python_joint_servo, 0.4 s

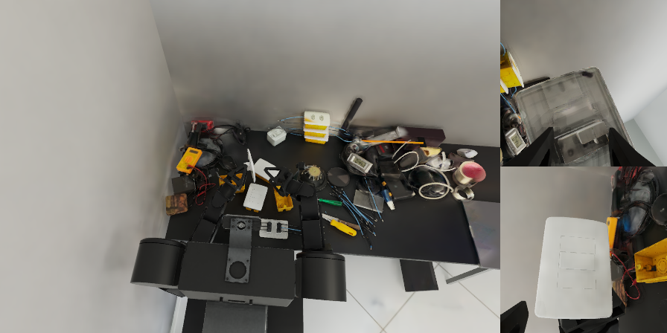R joints -11 10 6 -115 -86 -30 57, 420 -72 225, 51 85 -15, 11 -23 -97, 96. L joints 5 -3 -18 96 90 -15 -15, 451 25 223, 74 -55 39, -43 6 90, 41. Camera -173 -35 1221, 53 3 -85, 7 -100 1
right.servo_j([-0.186, 0.169, 0.106, -2.008, -1.508, -0.520, 1.002])
right.gripper.move(0.096)
left.servo_j([0.092, -0.056, -0.321, 1.672, 1.565, -0.269, -0.256])
left.gripper.move(0.041)

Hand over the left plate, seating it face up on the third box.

right.servo_j([-0.156, 0.123, 0.067, -2.074, -1.533, -0.593, 0.975])
right.gripper.move(0.097)
left.servo_j([0.086, -0.044, -0.316, 1.664, 1.593, -0.292, -0.256])
left.gripper.move(0.026)
